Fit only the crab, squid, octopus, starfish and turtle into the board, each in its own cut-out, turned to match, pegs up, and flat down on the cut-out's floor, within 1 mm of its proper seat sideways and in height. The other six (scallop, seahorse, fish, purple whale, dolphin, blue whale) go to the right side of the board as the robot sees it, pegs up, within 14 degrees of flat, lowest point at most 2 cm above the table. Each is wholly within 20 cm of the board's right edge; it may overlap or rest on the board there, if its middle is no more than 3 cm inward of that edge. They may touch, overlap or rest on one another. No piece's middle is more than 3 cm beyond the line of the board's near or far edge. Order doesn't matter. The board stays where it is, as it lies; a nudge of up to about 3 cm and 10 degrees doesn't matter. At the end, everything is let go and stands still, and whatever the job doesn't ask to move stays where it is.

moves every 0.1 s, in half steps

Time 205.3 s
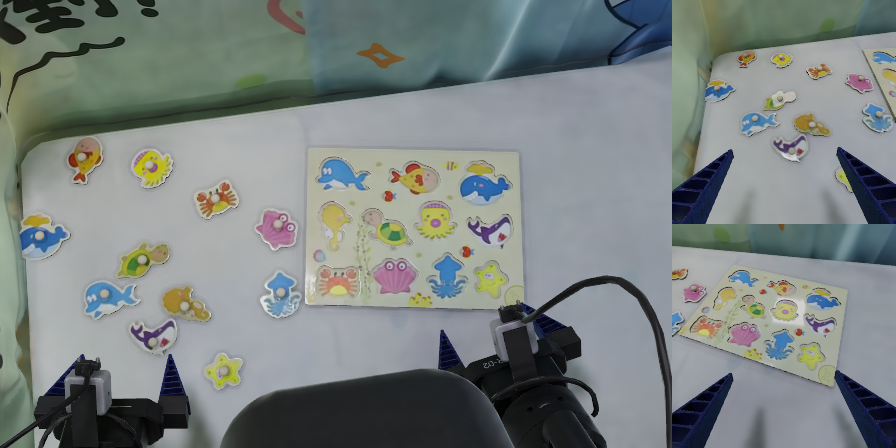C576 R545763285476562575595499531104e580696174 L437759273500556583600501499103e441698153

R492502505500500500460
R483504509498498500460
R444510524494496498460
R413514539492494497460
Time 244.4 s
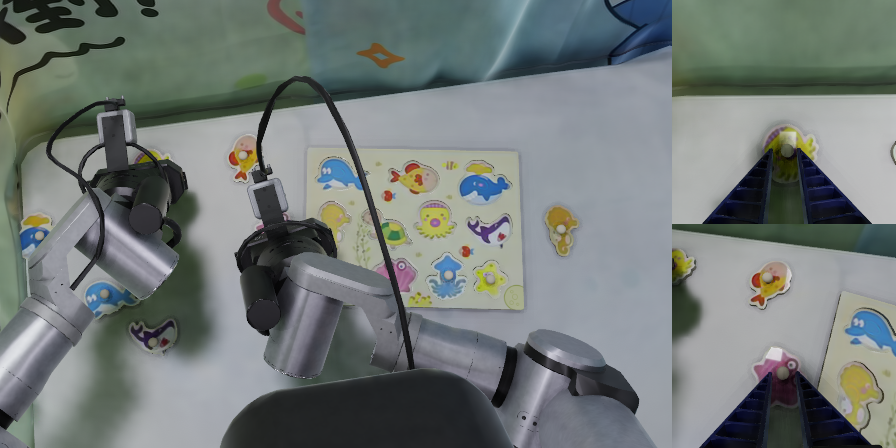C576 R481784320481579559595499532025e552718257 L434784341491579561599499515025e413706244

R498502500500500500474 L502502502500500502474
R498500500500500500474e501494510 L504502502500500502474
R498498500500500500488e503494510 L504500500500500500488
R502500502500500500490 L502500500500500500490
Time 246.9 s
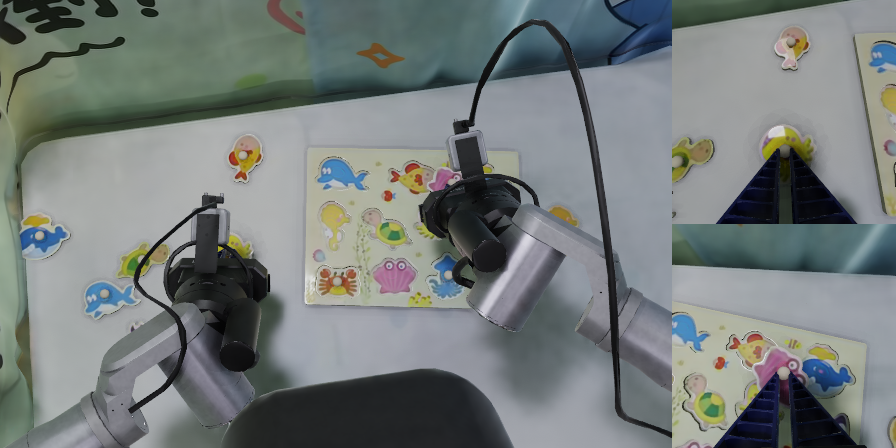C576 R543775332487579560598500522011e599702252 L465780309501578562600501498011e413715228

R625500524500506498490 L502530494
R624500526500506498490 L500520498
R626500526500508498490e542458477 L500512498
R613506523500508498490e530470480 L500506500500502498516
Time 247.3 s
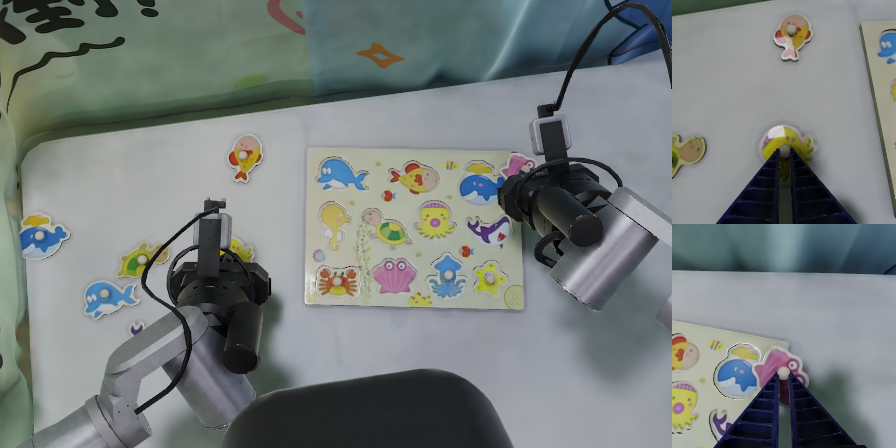C576 R567776337490579560598499518011e609693248 L465784309501578562600500498012e414716227

R597514519500506500490 L502502498500502498516
R563524511 L498502498498500500512
R538532505
R510536499
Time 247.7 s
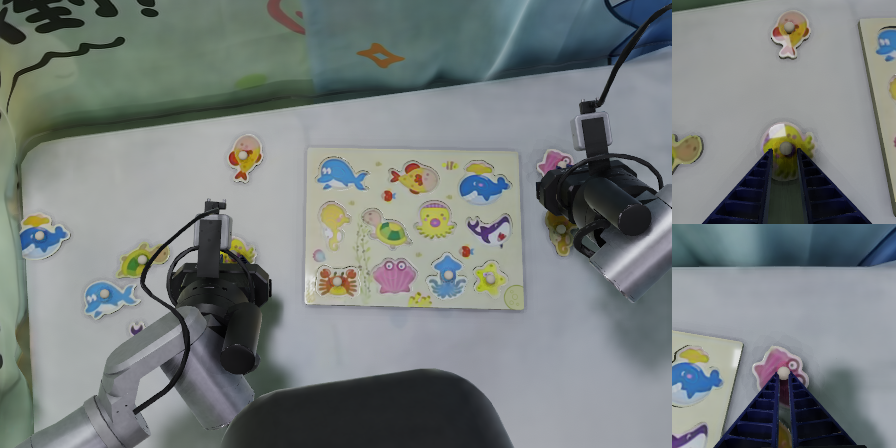C576 R578781339491579560599499516011e611691247 L465784308502579562600500497026e414716227

R504530498
R500518502
R500512502
R500506502502500500516
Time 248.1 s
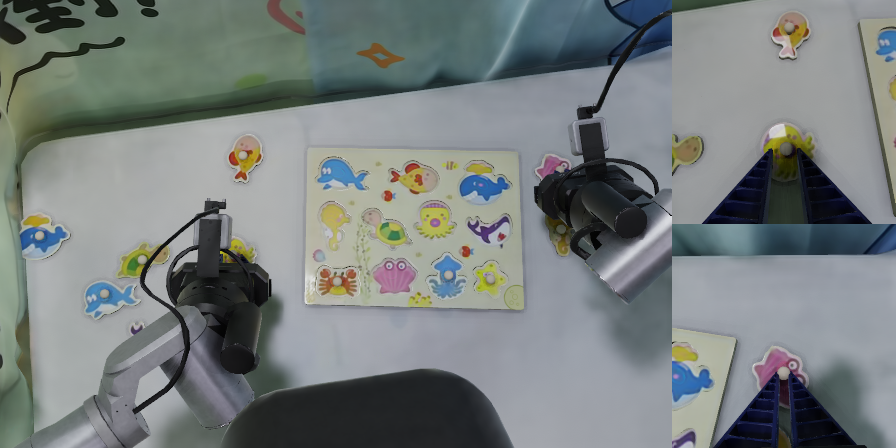C576 R578784339491579561599499516012e610693247 L465784309502579562600500497026e414716227

R500502500502500500516
R502500498500500500512
hold
hold
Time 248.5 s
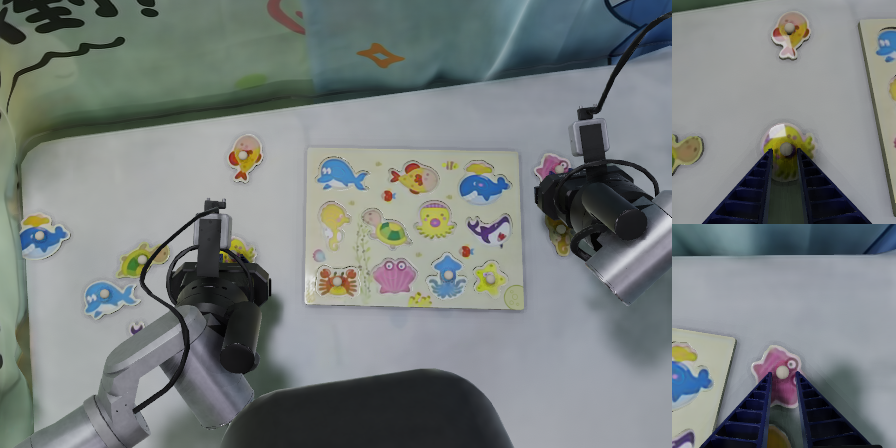C576 R579784339491579561599499515025e610693247 L465784309502579562600500497026e414716227

hold
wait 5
R500490500 L500488500
R500478500 L500478500
R492466499 L494464500
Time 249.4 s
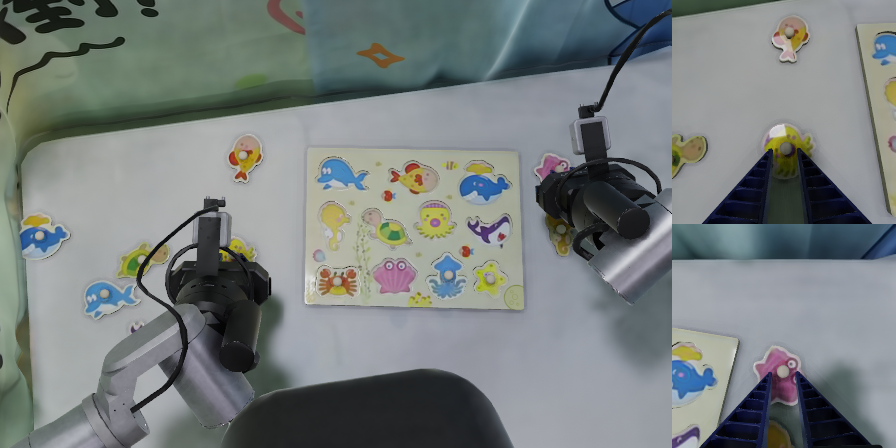C576 R578782339491579561599499516025e610692247 L465782308502579561600500497026e412715227

R484460497500498500500 L484460495
R449466488500492500500 L455468487498500500500
R419478480500486500500 L430478477
R390488471502482502500 L406488467494500502500
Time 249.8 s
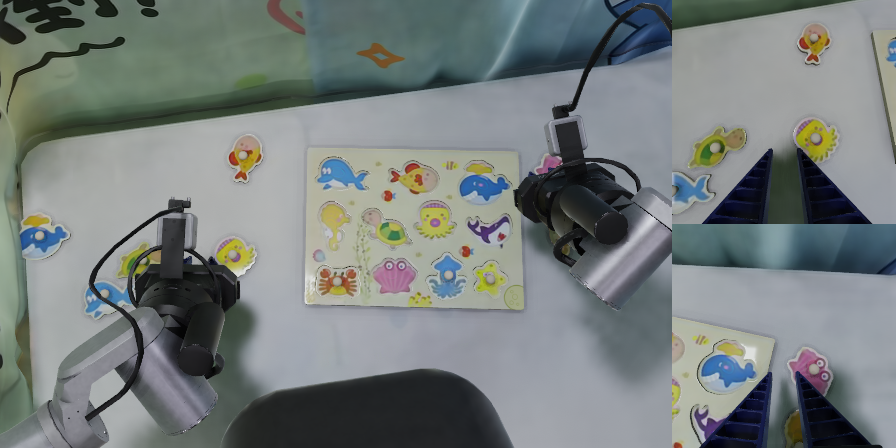C576 R567776336487579560597498523025e610692247 L453776305501580560600500497026e403709223

R378494467500480502500 L399496460492500499500
R370498464500478502500 L391500461494500500500e435446439
R374496468500478500500e457548509 L389506459492500501500e444442440
R374500464500478500500e449550508 L400510464492498499500
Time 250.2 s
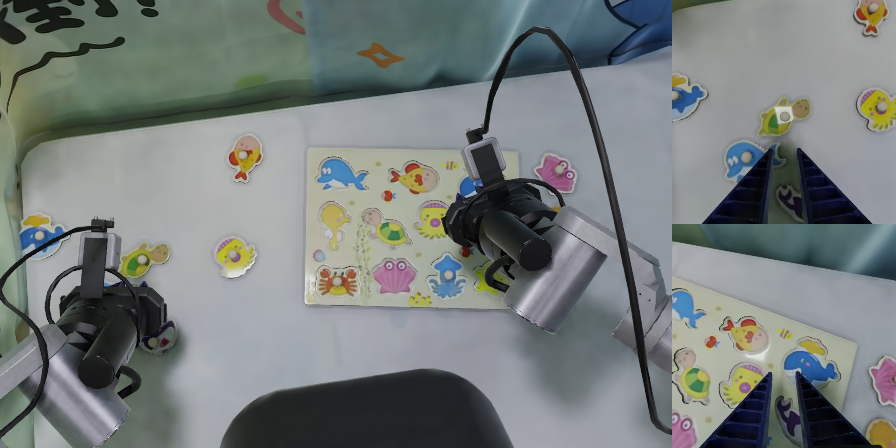C576 R541776329478579557593499538025e603701249 L432776297502583555600499497026e390698213

R374498466500478502500 L414510471
R374500464500478502500 L443512480496500502500
R374498466500478500500 L471512486
R374498464500478500500 L492506495
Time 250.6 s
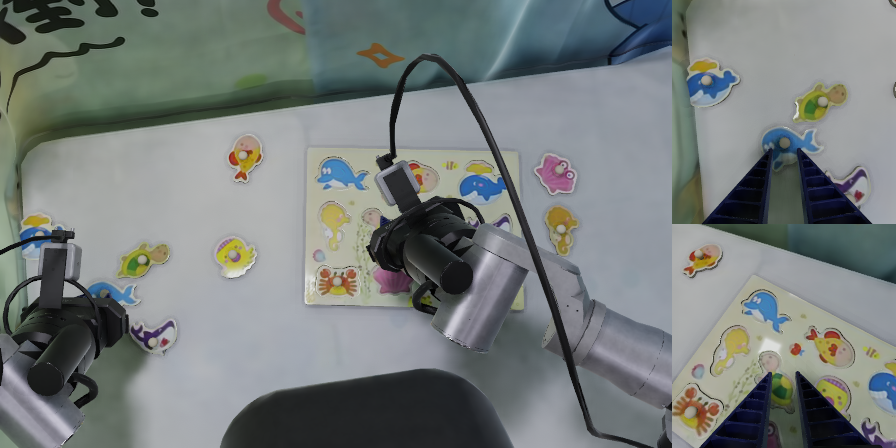C576 R515775321469579553585499552025e591709253 L422778294502585553600500497026e386691210

R376498466500480500500 L494504496
R380502467500480500500e421534514 L498502496
R378500467500478500500e417530512 L498502496
R380504467500480500500 L498502496
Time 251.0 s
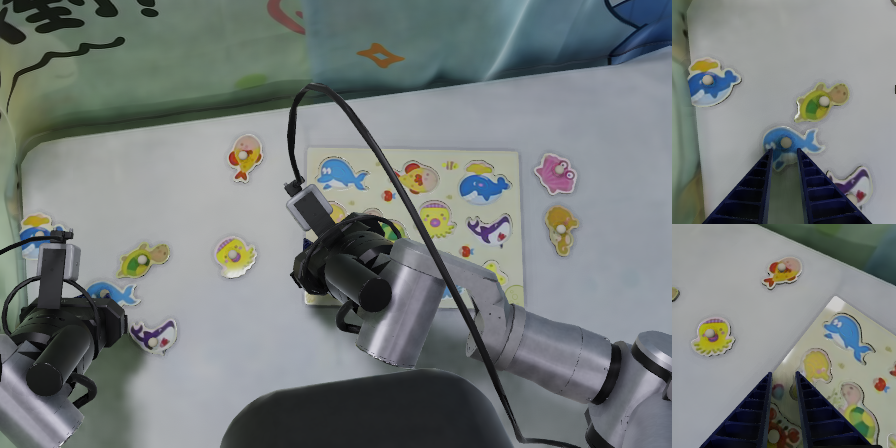C576 R489775314460579547576500565025e575715257 L422778294502585553600500497026e386691210

R380506467500480500500 L498502496
R396510470500482500500
R409512477500484498500
R445512486500490498500
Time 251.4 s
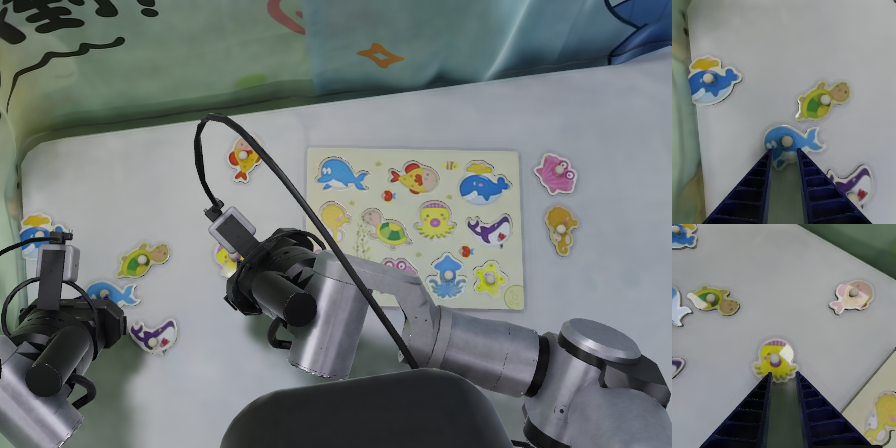C576 R468777308455579542568500574025e560716259 L422778294502585553600500497026e386691210

R472510494
R494508500
R496500500
hold
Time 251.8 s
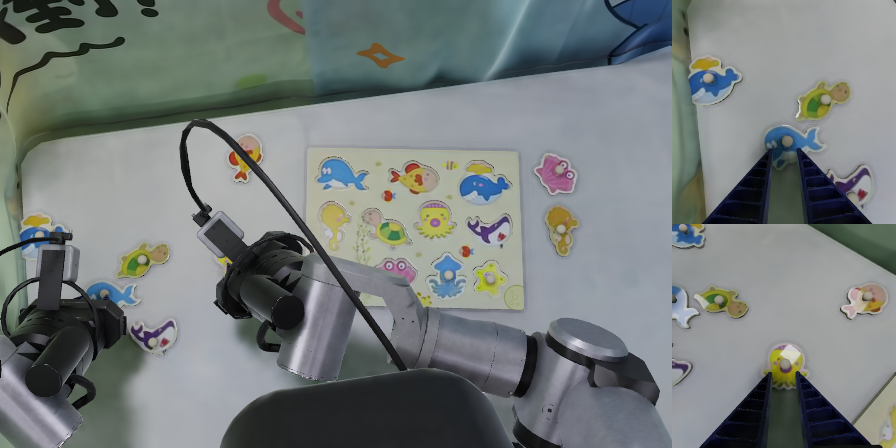C576 R466778307455579541567500574025e558716260 L422778294502585553600500497026e386691210

hold
R493512508 L504514504
R489526513 L505526510
R491530511 L503530512
R495530510 L501526510
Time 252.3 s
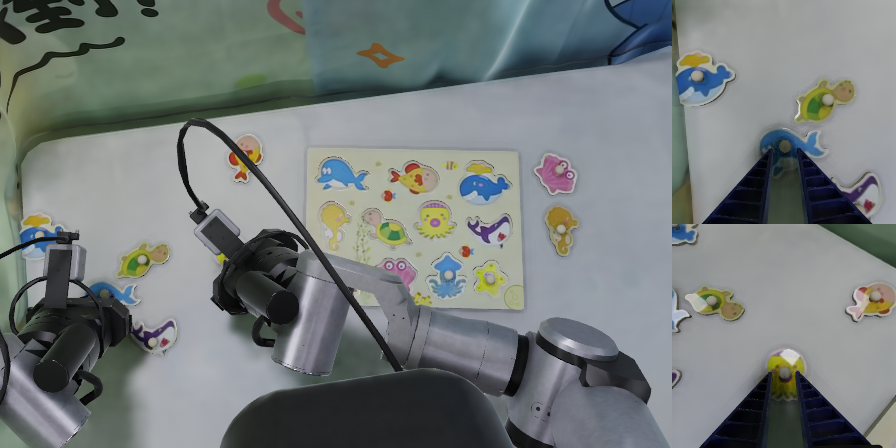C576 R464783309455579541567500574025e556716260 L422783295502585553600500497026e388694210

R498518504e499490516 L502518506
R500510502e505488518 L502508504
R502502502502498500474 L500500504502500500474
R502502500500498500474 L500500504502500500474
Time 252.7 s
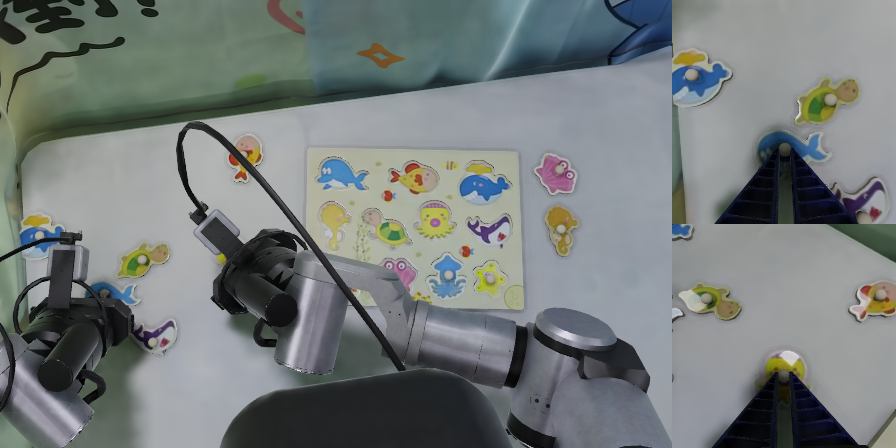C576 R464784310454579542567499574012e555715262 L422785295502585553600500497012e389695211

R500502500500500500488 L500500502500498500488
R500500498500500500490 L500500502500498500490
R500500500500500500490 L500500502500500500490
R500502500500500500490 L500500502500500500490
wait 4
R500488500 L500488500
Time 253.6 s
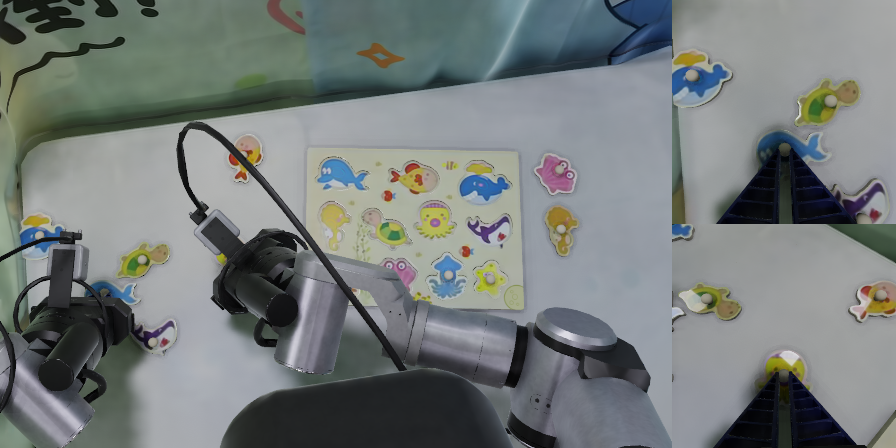C576 R464784310454579542567499574011e556715262 L422785295501585553600500497011e389695211

R500478500 L500476500
R506464502 L508462499
R514456505500504500490 L518456495502504500490
R545464512498516500490 L554464480502512498490
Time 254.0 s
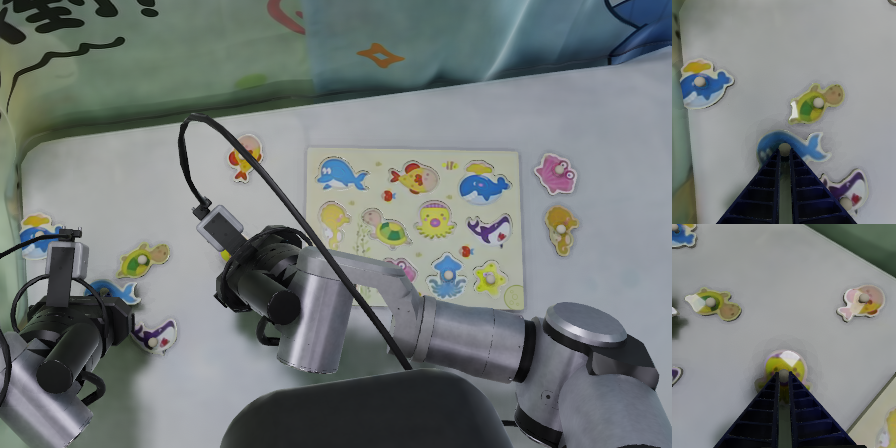C576 R467778310456579542569499573011e559714263 L425778294502584554600500495011e387693210

R571472515498524500490e548496500 L581476464500518500490
R601486520498530498490e561500489 L608490448498522498490
R609490518498532498490 L623494443500526498490
R615496519496534498490 L629498438500528498490
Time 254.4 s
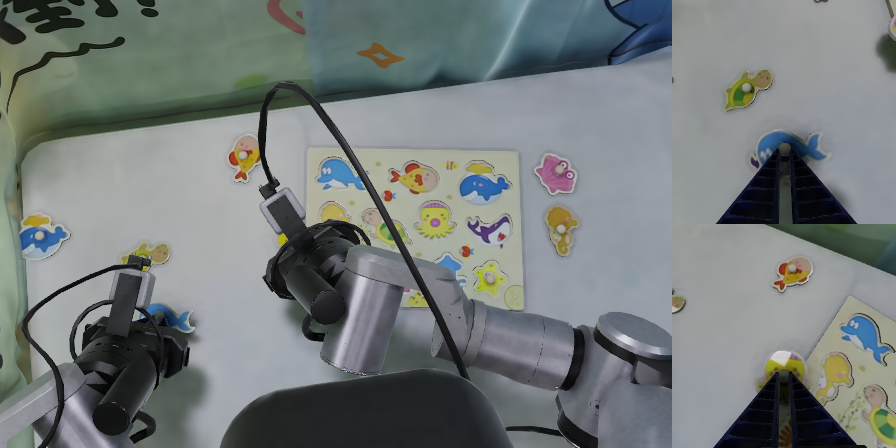C576 R488776313468581549583499555011e570714260 L446776285510584553598501479011e391699209

R613496519496534498490 L627498440500526498490e549560484
R615496521496534498490 L612506446498522498490e551556484
R615496521496534498490 L598514451498520498490
R615496521496534498490e543500463 L559524468500514500490
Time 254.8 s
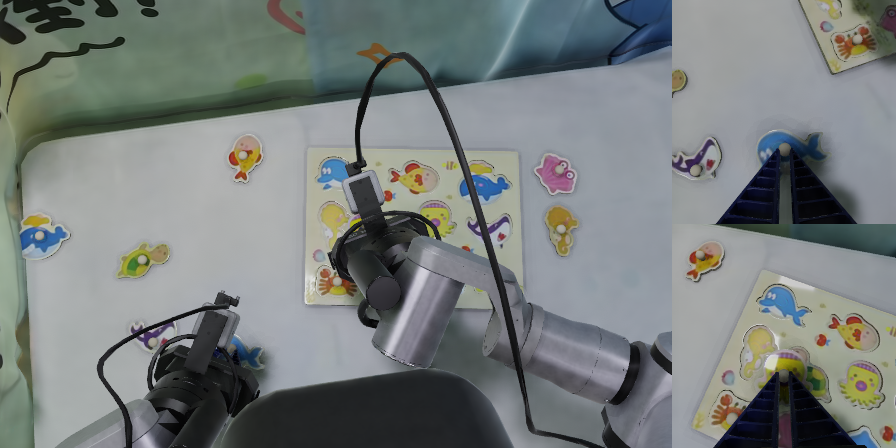C576 R513776317483583552594499533011e582713255 L468777275519584550593500464011e400709207

R613496519496534500490e539498463 L527532482500506500490
R603502516496532500490 L507532492
R589506515496528500490 L504528494
R553512510498516500490 L500520498
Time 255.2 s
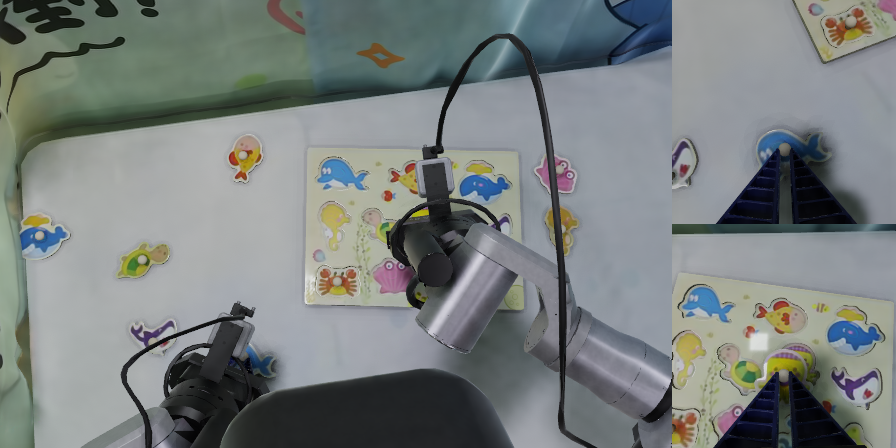C576 R532777320494585552599499513011e588712249 L470783274520584550593501463011e403711206

R529518508500508500490 L500512498
R510516503 L500506498500500500516
R506514502 L502502498498500500516
R502506502 L502500498498500498512
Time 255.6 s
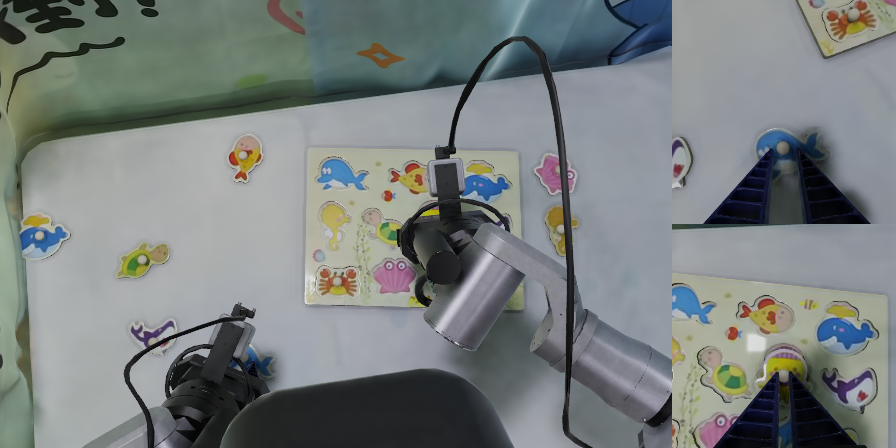C576 R535780321495585552599499511011e589712248 L470785273520585549593500463025e403711206

hold
hold
hold
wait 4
R498504504 L500488500
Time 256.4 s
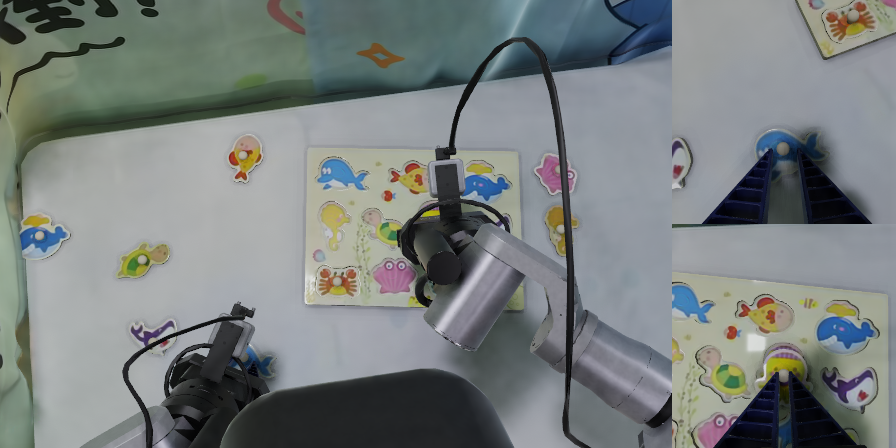C576 R535781321495585552599499511011e589712248 L470784274520585549593500463026e403711206

R497510508 L500476500
R498512506 L496466506
R500510502 L489462511502504500500
R500506500 L463468537502512500500
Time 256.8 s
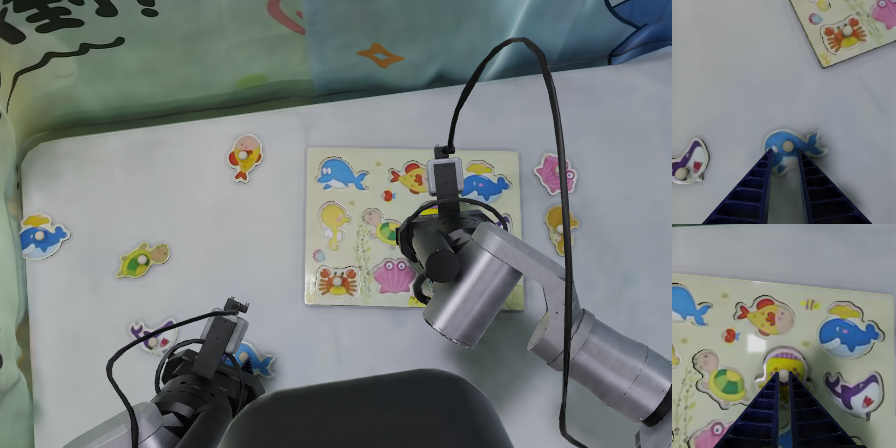C576 R534782322495585552599499510011e588713248 L468778275522585548592499460026e399707209

R500504502 L440478556500516500500
R498502502 L413484582504520502500
R498502502502498498490 L403494587502522502500
R498502502 L394500594502522504500e460424547
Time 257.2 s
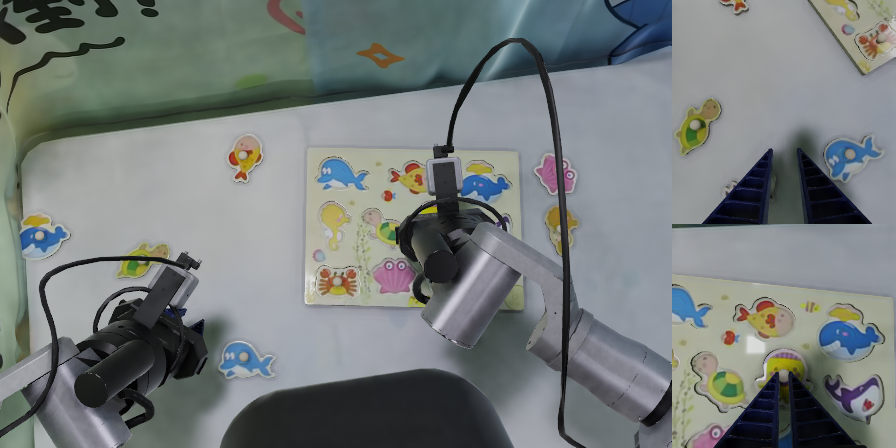C576 R534782323495584553599499511011e588713248 L452776289530585544584498445026e388692218

R498504500502502500490 L397502592502522502500e474436548
R500502500504500500490 L407506583502516502500
R500504498504496500490 L414512572502514504500
R500502498504498500490 L449514542500510502500
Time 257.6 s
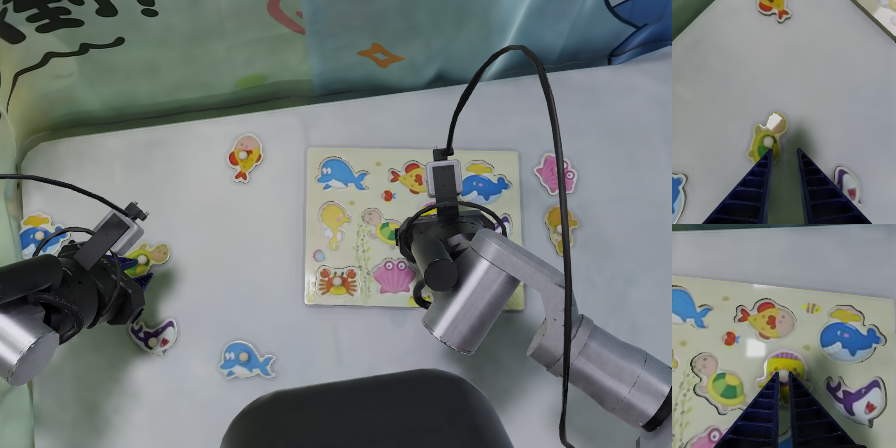C576 R534783323495583556599499511011e588713247 L436777304536585540575499434026e385683227

R500502498504502500490 L466510523
R498502498506502500490 L492508505
R498504496506498500490 L500504502
R498504496506498502490
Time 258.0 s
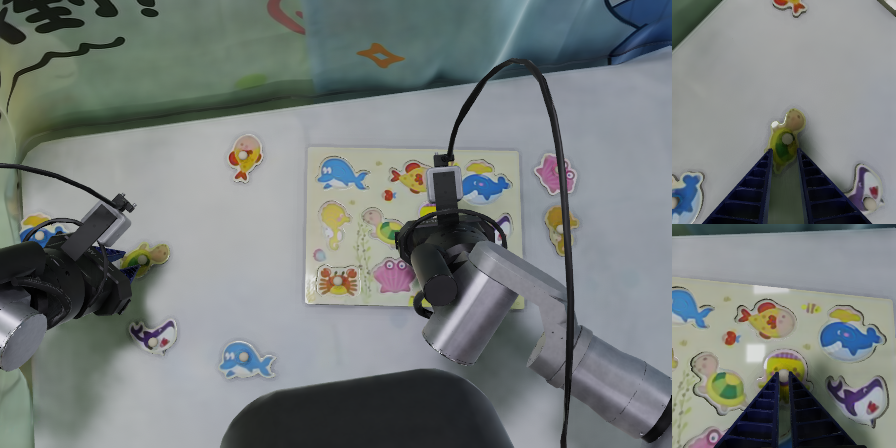C576 R534783323494580559599499511011e589714245 L433778306535585540575500434026e385683228

R500504496
R500502496
hold
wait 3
R500502498502500500516
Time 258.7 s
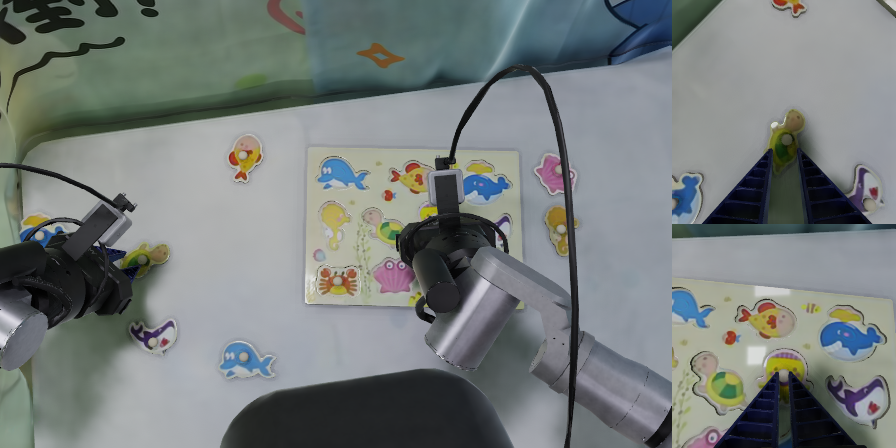C576 R534783323494579560599499511011e589714244 L433778306535585540575500434026e385683228

R500502498502500500516
R498500500500500500512
R498498504
hold
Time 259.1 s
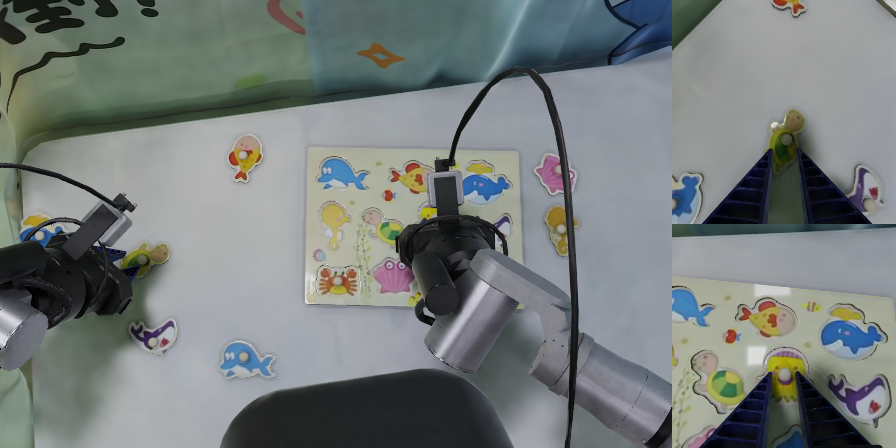C576 R534783322494579561599499511025e589714243 L433778306535585540575500434026e385683229

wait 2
R502490500 L506512502
R502478500 L510526507
R492468503500498500500 L510530507
R481464507500496500500 L504528504
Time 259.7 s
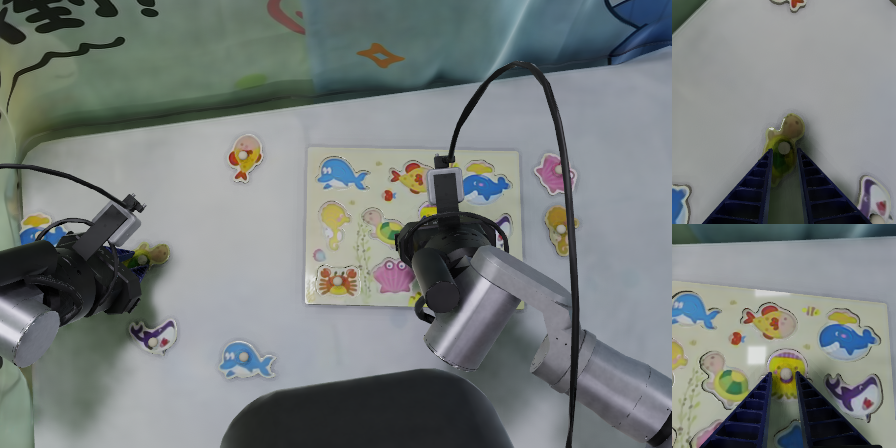C576 R533779322494579560599499512025e589714245 L435783307535585540575500434026e387686230

R446470520504486500500 L502516502
R413478529506480500500 L498508500
R385490535506474502500 L498504500502502500474
R375496539506470502500 L498502500500502500474
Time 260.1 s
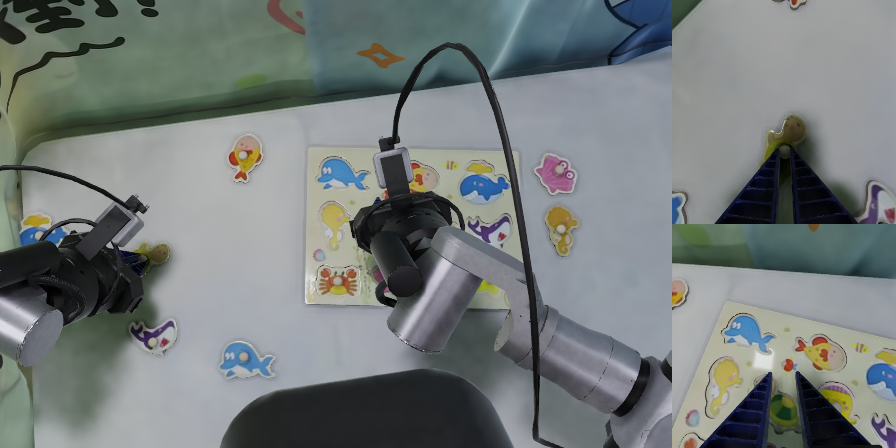C576 R514775329483577562596499528025e580714253 L435784308536584540575500433012e388688230

R371500540504468502500 L498502498498500500488
R370500542504468502500 L498502498500500500490
R372502544506470502500e414494544 L498502498500500500490
R372506542506470502500e411488541 L498502496500500500490
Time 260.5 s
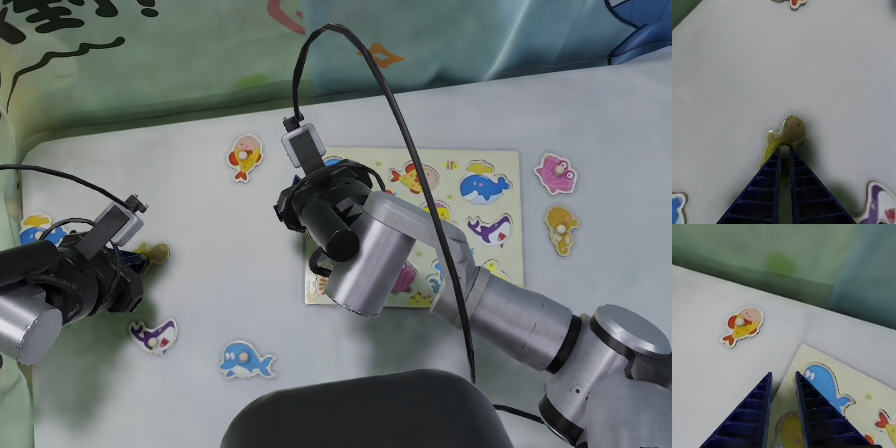C576 R486775337466574558587500550025e564713263 L435784308536584540575500433011e388688230

R391510536504474502500
R409512533504478500500
R444514520502486500500
R473510512502494500500
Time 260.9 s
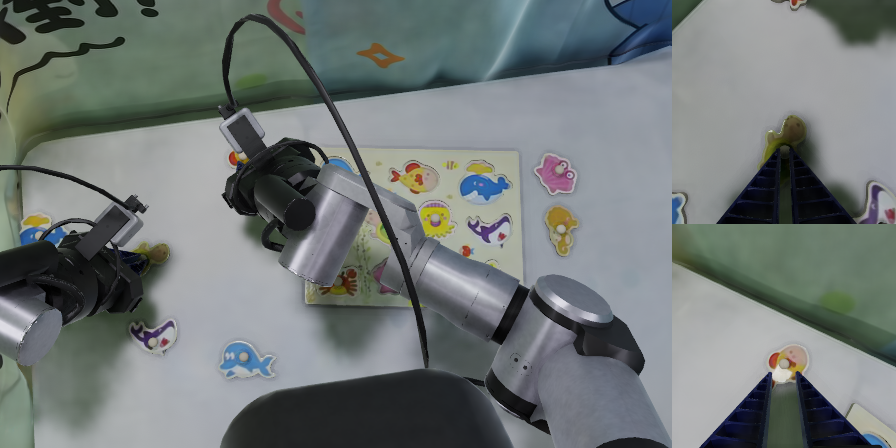C576 R469777343458572555579500561025e551709270 L435784308536584540575500433011e388688230

R496510506
R496502500e499492510
Re503492510
hold
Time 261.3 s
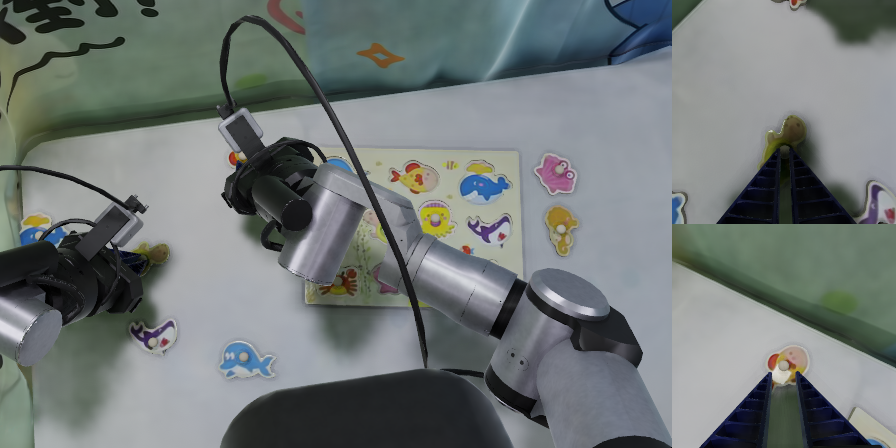C576 R469778343458572555579499562025e550708271 L435784308536584540575500433011e388688230

hold
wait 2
R495512508
R491524513
R493530512
